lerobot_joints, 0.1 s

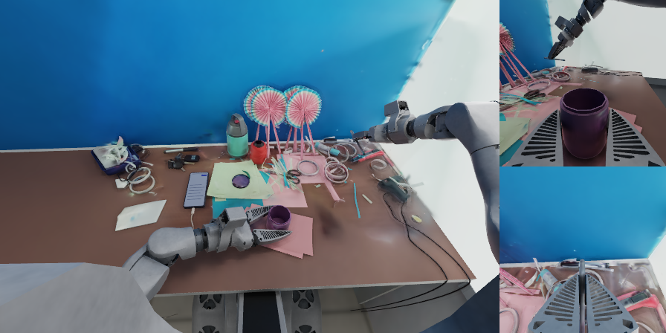R joints -52 -39 5 -85 31 -63 21, 534 -413 97, 69 19 -70, 10 -98 -17, 10. L joints 99 22 12 -110 -1 -2 -48, 188 -68 48, 36 -89 -29, -93 -37 0, 83. Base. Head 0 47. Camera -113 26 627, 68 0 -74, 0 -100 0
{"right_j1.pos": -51.8, "right_j2.pos": -38.9, "right_j3.pos": 4.9, "right_j4.pos": -84.9, "right_j5.pos": 30.6, "right_j6.pos": -63.0, "right_j7.pos": 21.2, "right_grip.pos": 8, "left_j1.pos": 99.3, "left_j2.pos": 22.1, "left_j3.pos": 11.7, "left_j4.pos": -110.5, "left_j5.pos": -0.7, "left_j6.pos": -1.9, "left_j7.pos": -48.1, "left_grip.pos": 69, "forward.pos": 0.0, "left.pos": 0.0, "turn_left.pos": 0.0, "pan.pos": 0.0, "tilt.pos": 47.4}

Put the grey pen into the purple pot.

{"right_j1.pos": -65.5, "right_j2.pos": -40.2, "right_j3.pos": 10.8, "right_j4.pos": -92.0, "right_j5.pos": 33.8, "right_j6.pos": -51.6, "right_j7.pos": 29.3, "right_grip.pos": 0, "left_j1.pos": 99.3, "left_j2.pos": 22.1, "left_j3.pos": 11.7, "left_j4.pos": -110.5, "left_j5.pos": -0.7, "left_j6.pos": -1.9, "left_j7.pos": -48.1, "left_grip.pos": 35, "forward.pos": 0.0, "left.pos": 0.0, "turn_left.pos": 0.0, "pan.pos": 0.0, "tilt.pos": 47.3}
